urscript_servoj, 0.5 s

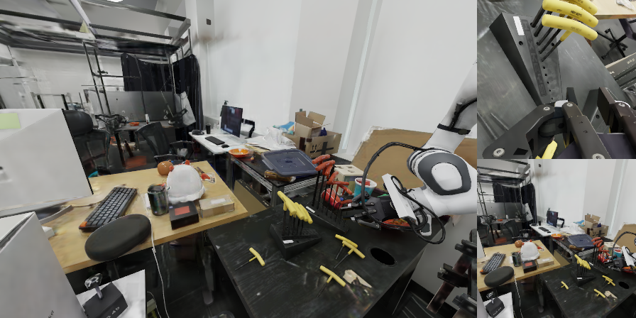R joints -54 42 20 -139 130 134 -47, 470 -113 157, 80 26 -54, 55 -68 48, 28. Camera 329 530 569, 71 -61 -36, -65 -76 1
servoj([-0.9347, 0.7399, 0.3470, -2.4228, 2.2683, 2.3363, -0.8231])
rq_move(173)

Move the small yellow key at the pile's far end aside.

servoj([-0.9961, 0.8094, 0.3523, -2.3486, 2.2981, 2.4924, -0.4649])
rq_move(172)
